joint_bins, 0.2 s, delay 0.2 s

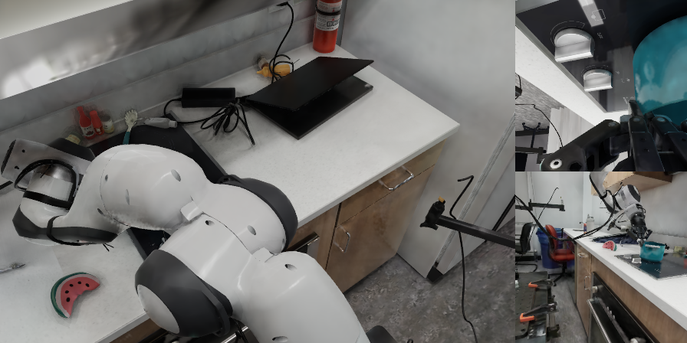R joints 10 41 7 -78 -40 88 135, 636 9 273, -22 -67 -71, 95 -31 1, 5. Camera 5 185 1077, 55 -39 -74, -57 -82 0

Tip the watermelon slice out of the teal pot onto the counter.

128 123 128 129 129 123 124 75
